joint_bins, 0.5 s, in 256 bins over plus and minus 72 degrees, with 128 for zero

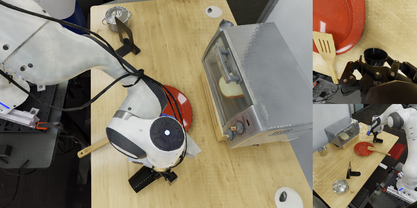R joints -23 40 -4 -98 1 137 116, 590 -310 32, -4 -3 -100, 59 -81 0, 88. Camera 580 -418 747, 1 44 -90, 100 -2 0

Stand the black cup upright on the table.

128 128 128 128 128 128 128 139
